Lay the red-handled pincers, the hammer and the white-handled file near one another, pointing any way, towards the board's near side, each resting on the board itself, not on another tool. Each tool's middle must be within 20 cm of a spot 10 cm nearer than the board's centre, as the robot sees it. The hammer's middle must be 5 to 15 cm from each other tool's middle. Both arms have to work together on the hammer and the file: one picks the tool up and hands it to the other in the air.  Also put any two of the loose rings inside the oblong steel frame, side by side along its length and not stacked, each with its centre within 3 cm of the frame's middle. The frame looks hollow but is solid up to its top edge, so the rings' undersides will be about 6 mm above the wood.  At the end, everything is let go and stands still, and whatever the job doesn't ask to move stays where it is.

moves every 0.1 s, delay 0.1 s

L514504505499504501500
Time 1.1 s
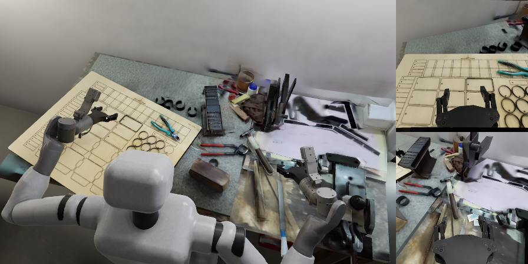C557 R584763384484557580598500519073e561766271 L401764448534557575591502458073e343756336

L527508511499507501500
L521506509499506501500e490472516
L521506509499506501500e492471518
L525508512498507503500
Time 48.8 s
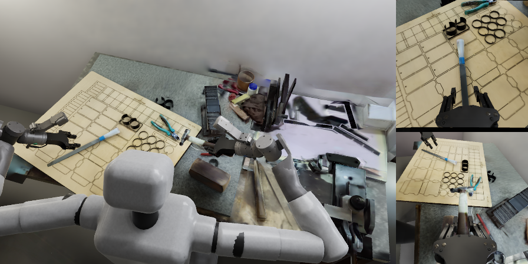C557 R505748396428557540546495589025e588726300 L369777417557575534551500414043e334720314

hold
R497502499499499501490e500502503
R491506498499497501490e500502506
R484511497498495502490e500502510
R479514496498494503490e500501513
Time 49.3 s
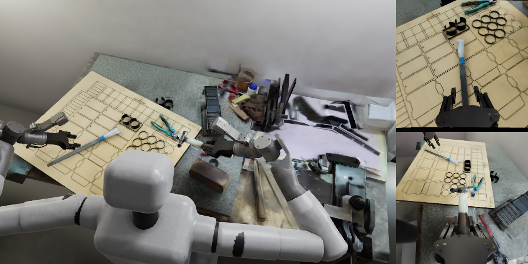C557 R502750395426557536542497591025e588727302 L369777417557575534551500414043e334720314

R478514496498493502490e500500514
R481513495498494501490e500500513
R488508497499496501490e500499509
R495503499e500499503
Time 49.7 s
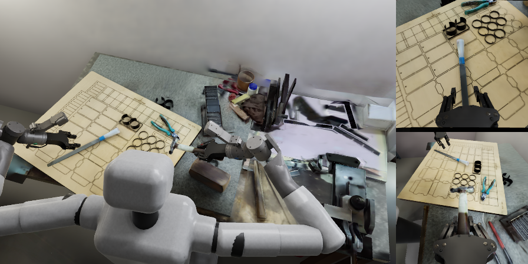C557 R495755393422556529535500594025e588727306 L369777417557575534551500414043e334720314

hold
hold
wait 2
L504499502e500500502
L515496507501503499500e499501510
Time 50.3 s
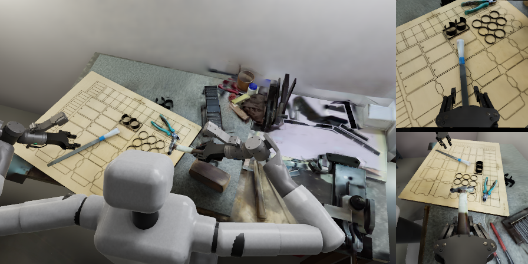C557 R494755393422556528534501594025e588727306 L369777417557575534552500414043e334720315

L533492514501508498500e498502522
L549488519501511497500e498502534
L564484520502514497500e500502543
L575481518502517497500e503502550
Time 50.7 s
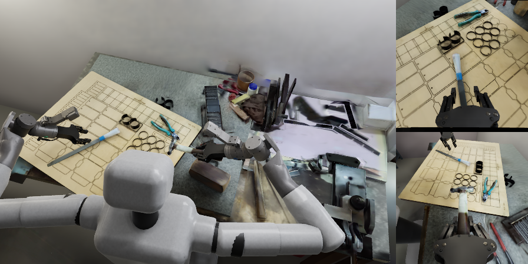C557 R494755393422556528534501594025e588727306 L384773423563573528542500409043e333721325

L587478513502519496500e508502557
L594476506501521496500e513501560
L598475496501522497500e520501562
L600474486501522496500e525500560
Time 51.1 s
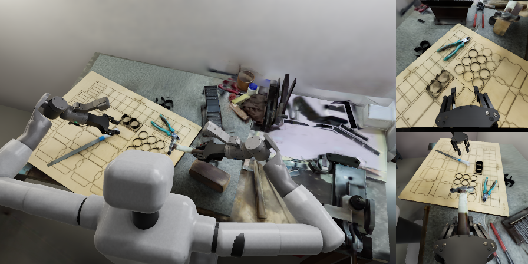C557 R494755393422556528534501594025e588727306 L424764426572569509512500401043e339721349

L597475475501522496500e530500557
L590476467500522497500e534499553
L582476461500521497500e537498548
L571479459500519498500e537497540
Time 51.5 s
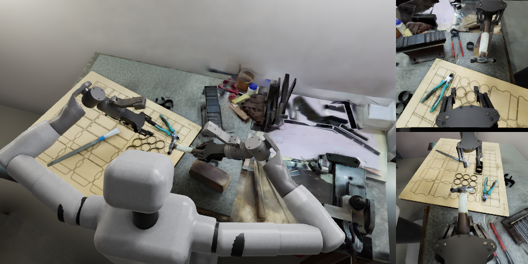C557 R494755393422556528534501594025e588727306 L456755416575566489486500401043e349721369

L559482459500517499500e534497533
L547485463500514499500e530497525
L533488471500510499500e522498517
L519493483501506499500e513499509
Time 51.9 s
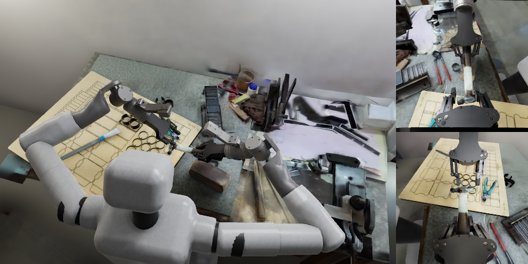C557 R494755393422556528534501594025e588727306 L478749401572564473465499406043e361720381

L508497493e505500503
L502499498
hold
hold
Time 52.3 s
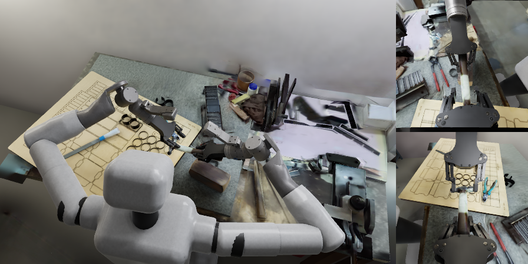C557 R494755393422556528534501594025e588727306 L481748398571564470461500408043e364720383

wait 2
L501508499500499500500
L501514498
L500514496
L500513498
L500513499
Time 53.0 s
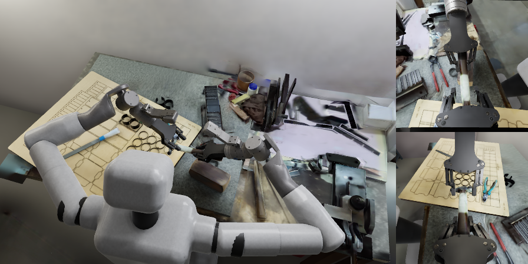C557 R494755393422556528534501594025e588727306 L482751397571564471462501408043e364721383

L499512499
L499508499
L499508500
L499509500
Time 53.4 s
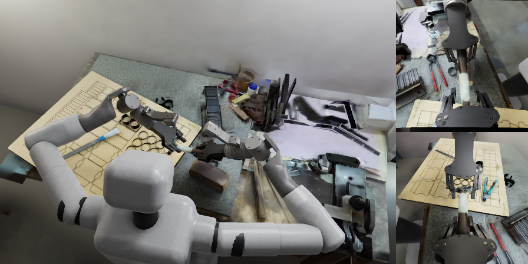C557 R494755393422556528534501594025e588727306 L482755397571564471462501408043e363723383

L499510499
L500509499
L499506500499499500460
L499503500499499500460
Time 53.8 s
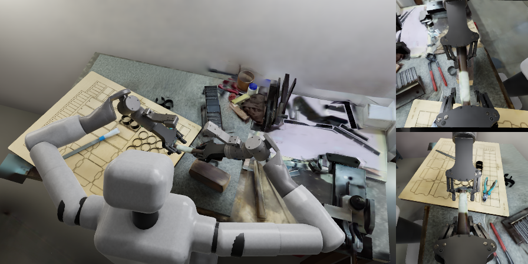C557 R494755393422556528534501594025e588727306 L482757397571564471462501407037e363724382

L499502500499500500470
L500501499499500501480
L500501499500500501480
L500501499500500500480
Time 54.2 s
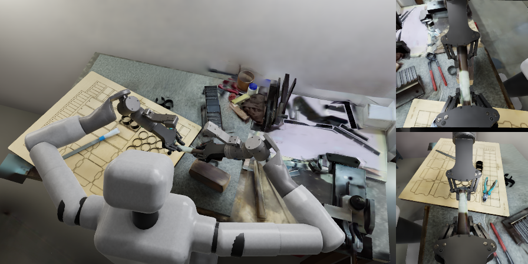C557 R494755393422556528534501594025e588727306 L482758397572564471463500407022e363724382

hold
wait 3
R500500500500500500540
R500500500500500500540
R501500500500500500540
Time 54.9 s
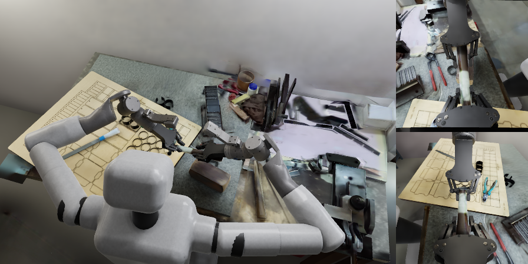C557 R494755393422556528534501594039e588727306 L482758397571564471463500407022e363724382

R501501500500500500523 L500499502
R500501500500500500509
hold
hold
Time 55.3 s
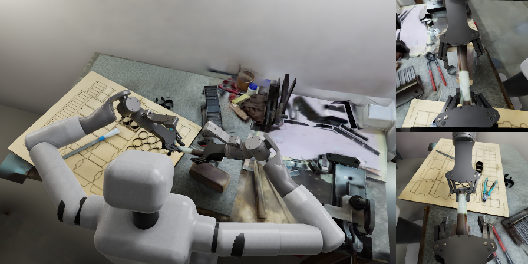C557 R494755393422555528534501594071e588727306 L482758397571564471463500407022e362724382

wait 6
L489507504
L478515508
L469519509499498501490
L467518507499497502490
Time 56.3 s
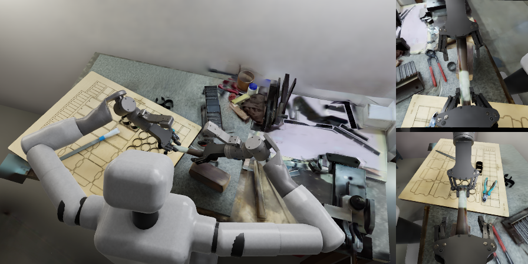C557 R494755393422555528534501594071e588727306 L476761399572564472463501407022e359725379

L472514504499497501490
L471511500499496501490
L466510498500495502490
L463509497500494502490
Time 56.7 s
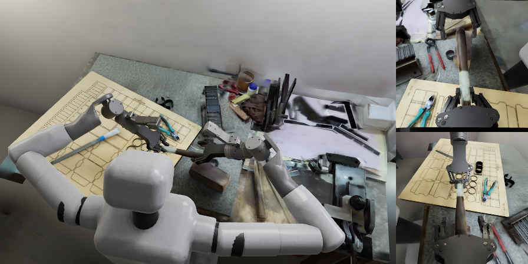C557 R494755393422555528534501594071e588727306 L464766401572565475468500405022e351725371

L475506497499496502490
L475507497499496502490
L469508497500495502490
L463509497500493502490
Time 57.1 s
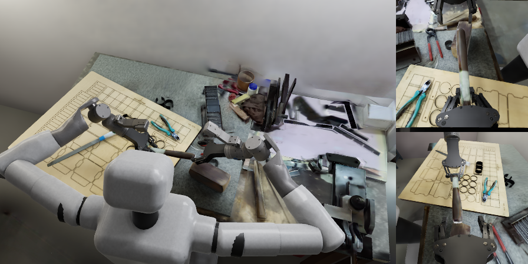C557 R494755393422555528534501594071e588727306 L452768400572566480474500403022e344724362

L475506497499496501490
L475507497499496501490
L469508497500495502490
L463509497500493502490
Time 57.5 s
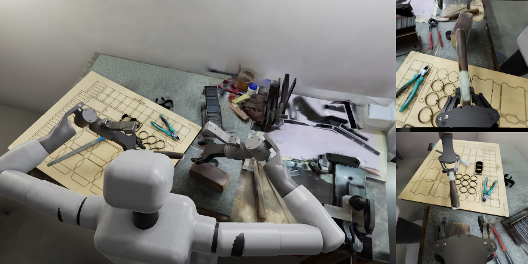C557 R494755393422555528534501594071e588727306 L440770400572568486481500402022e338723351

L476506497499496501490
L475507497499496501490
L469508498500495502490
L463510498499493502490
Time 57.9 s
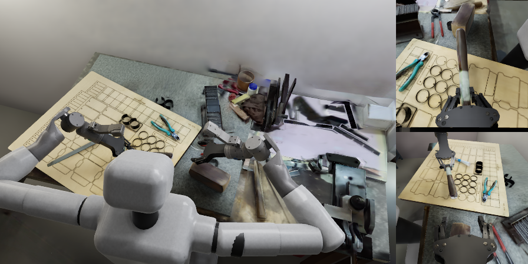C557 R494755393422555528534501594071e588727306 L429773399572569491488500401022e335721340

L476506497499495501490
L475507497499495501490
L469507497500495502490
L463509498499493502490
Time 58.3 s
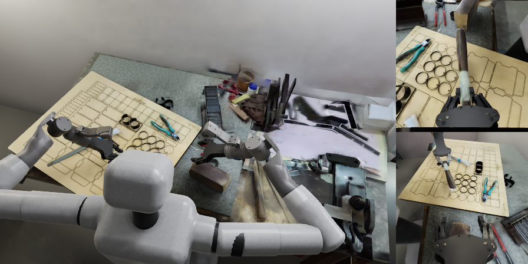C557 R494755393422555528534501594071e588727306 L415776399571571497496500400022e333719330

L475506499499495501490
L474507498499495501490
L469508497500494501490
L462509498500493502490
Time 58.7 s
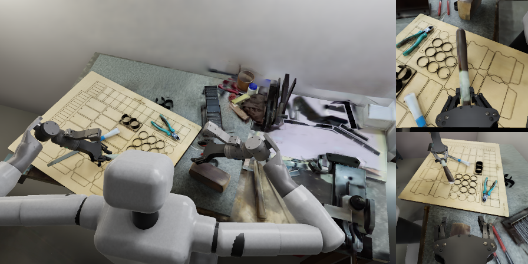C557 R494755393422555528534501594071e588727306 L403778398570572502503500400022e333718322

L474506498499495502490
L475506498499495501490
L469508497499495501490
L462510498499493502490
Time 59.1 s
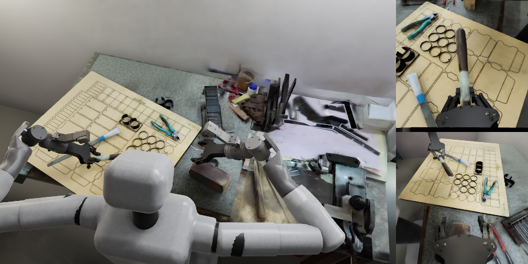C557 R494755393422555528534501594071e588727306 L391780398568573507510500400022e334716316

L474507499499495501490
L479512498499496501490e502489495
L479518498500496501490e502488498
L484522497499496501490
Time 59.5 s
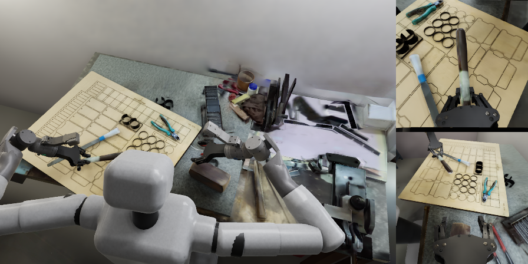C557 R494755393422555528534501594071e588727306 L383784398566574511515500401022e334714313

L494521498
L500517498
L501513498
L500508498499500500523
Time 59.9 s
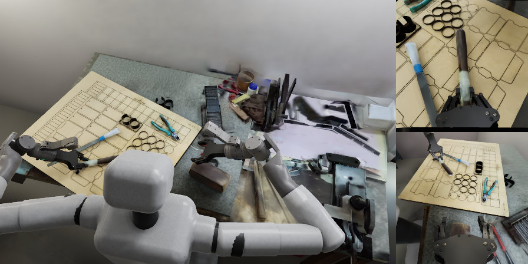C557 R494755393422555528534501594071e588727306 L380790398566574512518500402022e334713313

L499506498499500500523
L500505498499500500519
L500502499
L500502498
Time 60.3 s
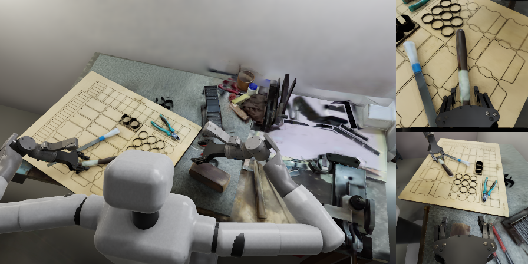C557 R494755393422555528534501594071e588727306 L380791397566574512517500402043e334713314

L500502498
L500502499
L500488500
L500475500
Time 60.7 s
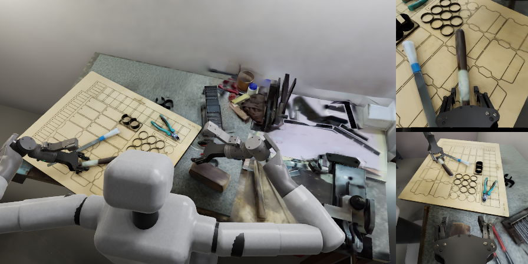C557 R494755393422555528534501594071e588727306 L380791397566574511517499402043e334712314

L495466509501493500500e503490489
L489466515501487500500e504488488
L484471517500484501500
L483473518501483501500
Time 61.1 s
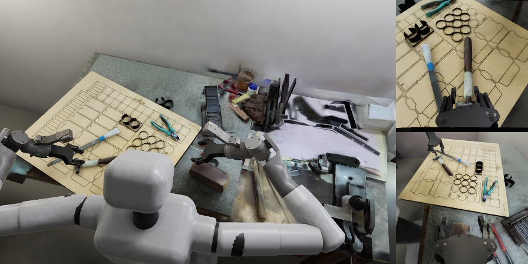C557 R494755393422555528534501594071e588727306 L376778401563575521533499405043e335710309

L483474519501483501500
L483473519501483500500
L486476517501485500500
L488479514501487500500
